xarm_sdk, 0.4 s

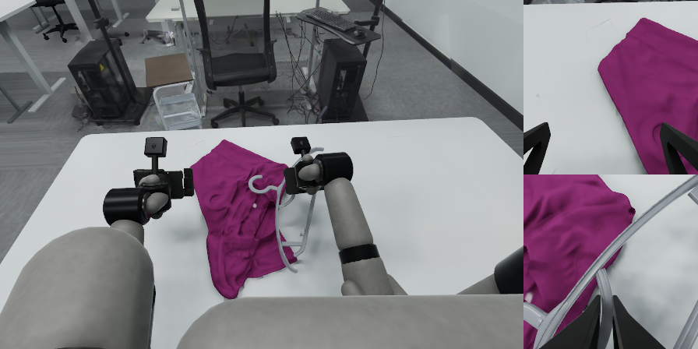R 546 -25 92, 55 21 -81, 21 -97 -11, 10. L 519 297 151, 80 -1 -60, 0 -100 1, 89. Base. Camera 66 61 653, 68 1 -74, 0 -100 -1
right.set_servo_cartesian([545.6, -24.6, 91.8, -171.9, -35.4, 7.5])
right.set_gripper_position(92)
left.set_servo_cartesian([518.6, 297.5, 150.8, 179.2, -53.4, 0.7])
left.set_gripper_position(843)
base.move(0.0, 0.0, 0.0)

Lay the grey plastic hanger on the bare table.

right.set_servo_cartesian([545.7, -24.7, 91.6, -172.0, -35.3, 7.5])
right.set_gripper_position(0)
left.set_servo_cartesian([518.5, 297.7, 150.9, 179.1, -53.4, 0.8])
base.move(3.4, -19.1, 0.4)
